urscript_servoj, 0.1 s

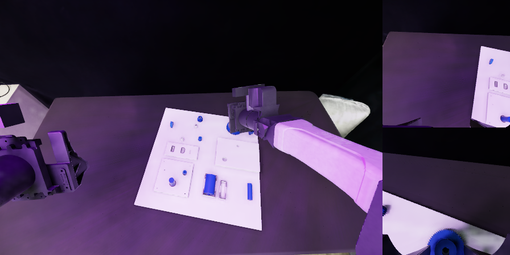R joints 5 121 82 -7 -1 -1, 522 -203 34, 70 7 -71, 10 -99 0, 50. L joints -1 72 72 -43 0 -1, 333 243 231, 73 -1 -68, -1 -100 0, 74. Camera 210 -1 554, 52 -5 -85, -9 -100 0
servoj([0.0856, 2.1142, 1.4391, -0.1210, -0.0169, -0.0130]) # right
rq_move(83) # right
servoj([-0.0197, 1.2614, 1.2541, -0.7435, -0.0071, -0.0115]) # left
rq_move(1) # left

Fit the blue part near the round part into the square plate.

servoj([0.0887, 2.1201, 1.4445, -0.1270, -0.0135, -0.0118]) # right
rq_move(82) # right
